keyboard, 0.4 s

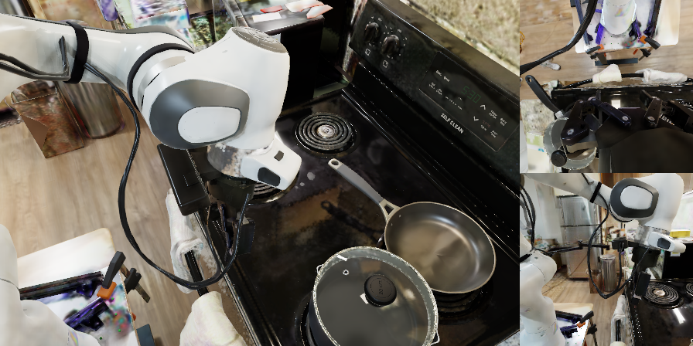R -67 561 335, -20 96 -20, -39 11 91, 88. Camera 790, 0 76 65, 100 0 0

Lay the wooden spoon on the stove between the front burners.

> a16 f11 w45 e1
